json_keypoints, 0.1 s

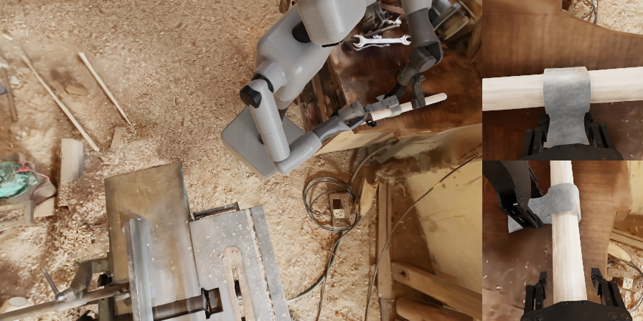R 390 174 61, 39 63 -67, 85 -53 0, 58. L 413 298 51, 21 -12 -97, -52 -85 0, 49. Camera 223 -562 1079, -15 17 -97, 75 66 0
{"right": {"points": [343.2, 98.6, 142.2, 357.1, 194.4, 61.3, 423.3, 153.4, 61.6]}, "left": {"points": [387.9, 313.0, 167.0, 394.9, 268.6, 50.5, 430.9, 327.5, 50.7]}}

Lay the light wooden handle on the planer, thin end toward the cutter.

{"right": {"points": [349.5, 109.9, 142.2, 362.9, 206.1, 61.5, 429.5, 165.1, 61.6]}, "left": {"points": [388.0, 313.2, 167.0, 403.5, 282.7, 50.6, 422.2, 313.3, 50.6]}}
